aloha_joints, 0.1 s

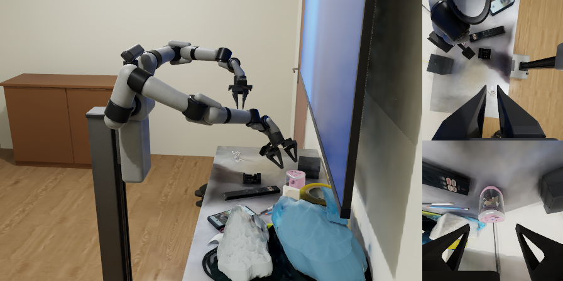R joints -66 -1 -69 -54 -57 7 -75, 624 -18 111, 46 -38 -80, 66 75 2, 89. L joints -71 74 -50 -119 33 37 -71, 418 164 293, 4 -44 -90, -99 -10 1, 19. Camera 467 -1758 836, -9 94 -34, 100 9 0
[-1.236, 1.295, -0.874, -2.071, 0.579, 0.648, -1.246, 0.21, -1.144, -0.023, -1.203, -0.937, -0.992, 0.124, -1.305, 0.99]

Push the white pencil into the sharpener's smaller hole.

[-1.236, 1.295, -0.874, -2.071, 0.579, 0.648, -1.246, 0.21, -1.160, 0.135, -1.204, -1.136, -0.844, 0.309, -1.346, 1.00]
